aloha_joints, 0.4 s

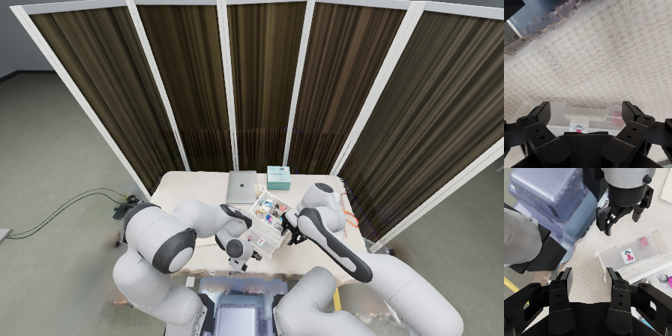R joints 41 -63 -45 -161 -18 100 -144, 247 -219 273, -19 31 -93, 85 52 0, 41. L joints -18 6 -20 -155 103 176 26, 256 -50 66, 29 -18 -94, 52 86 -1, 85. Camera -118 -63 1147, 68 1 -74, 1 -100 0
[-0.313, 0.106, -0.352, -2.710, 1.800, 3.069, 0.452, 1.00, 0.708, -1.100, -0.786, -2.808, -0.322, 1.748, -2.510, 0.48]

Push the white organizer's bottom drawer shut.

[-0.287, 0.325, -0.414, -2.493, 2.298, 2.943, 0.031, 1.00, 0.708, -1.100, -0.786, -2.808, -0.322, 1.748, -2.510, 0.48]
